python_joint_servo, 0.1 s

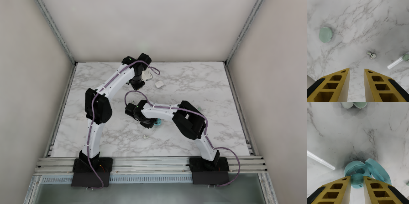R joints 61 123 89 -63 23 7, 245 -15 34, 27 -29 -92, 74 -55 39, 19. L joints -31 127 124 -76 -15 26, 422 90 152, 28 11 -95, -79 -53 -30, 20. Camera -167 -6 951, 51 -1 -86, -1 -100 1
right.servo_j([1.057, 2.139, 1.550, -1.095, 0.393, 0.128])
right.gripper.move(0.019)
left.servo_j([-0.549, 2.213, 2.158, -1.325, -0.255, 0.450])
left.gripper.move(0.020)

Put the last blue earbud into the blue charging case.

right.servo_j([1.056, 2.142, 1.559, -1.107, 0.397, 0.128])
right.gripper.move(0.032)
